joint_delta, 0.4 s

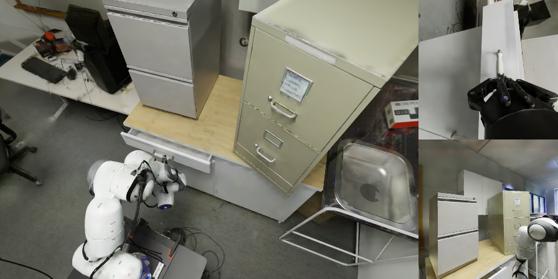R joints 7 32 -1 -140 150 111 -78, 579 194 -89, 79 56 -23, 27 2 96, 13. Camera 104 -367 1109, 49 25 -83, 43 -90 -1

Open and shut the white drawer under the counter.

R478455519384510446453487
